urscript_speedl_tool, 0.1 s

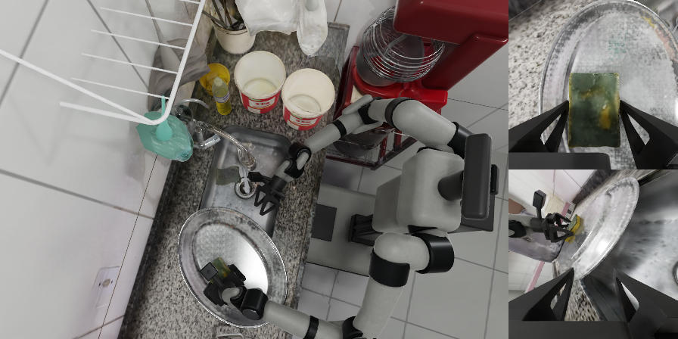R 5 1153 151, -57 34 -75, -30 76 58, 64. L -129 1148 -81, -33 87 37, 75 -1 67, 82. Camera 1197, -1 97 25, 100 1 0

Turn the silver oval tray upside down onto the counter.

speedl(in_tool([-0.062, -0.087, -0.127, -0.19, -0.39, -0.77]), a=5) # right
rq_move(71) # right
speedl(in_tool([0.000, 0.000, 0.000, 0.00, 0.00, 0.05]), a=5) # left
rq_move(0) # left
